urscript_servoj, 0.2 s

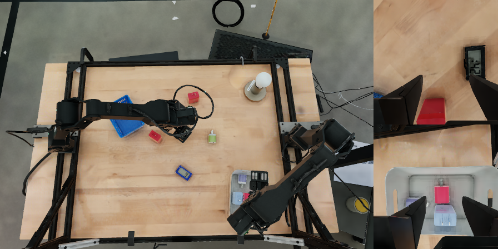R joints 44 104 81 -76 -12 -131, -222 -268 125, -1 -26 -97, -99 11 -2, 44. L joints 7 123 95 -57 -11 -42, 68 34 73, 20 -8 -98, -66 -75 -7, 58. Camera -185 -17 996, 26 -1 -97, -2 -100 1
servoj([0.7721, 1.8220, 1.4174, -1.3328, -0.2028, -2.2833]) # right
rq_move(115) # right
servoj([0.1145, 2.1430, 1.6667, -0.9887, -0.1993, -0.7350]) # left
rq_move(70) # left

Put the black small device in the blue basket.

servoj([0.0395, 2.2695, 1.8115, -0.9746, -0.2001, -0.8810]) # left
rq_move(68) # left
